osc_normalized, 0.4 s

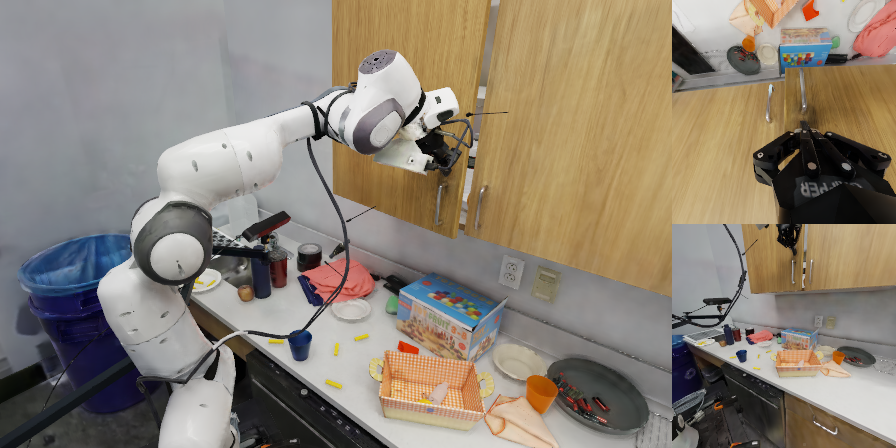R 625 50 675, 70 9 -71, -15 99 -1, 0. Camera -51 -567 938, 47 78 -42, 86 -52 0

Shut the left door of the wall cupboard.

[0.081, 0.011, -0.001, 0.006, 0.000, 0.017, 1.00]
